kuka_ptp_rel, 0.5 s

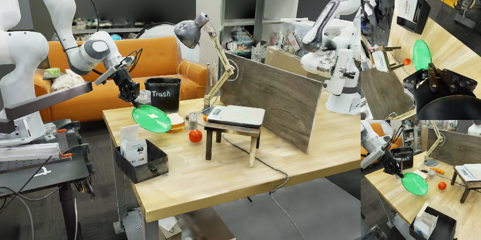R joints 92 33 -78 -160 -12 176 -4, 440 -33 143, 29 -49 -82, -47 67 -57, 3. Camera 103 -1239 576, 38 84 -38, 91 -41 0

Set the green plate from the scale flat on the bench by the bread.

PTP_REL {A1 0.28, A2 1.68, A3 3.59, A4 -0.13, A5 1.59, A6 0.03, A7 3.39}
GRIP(0.0)
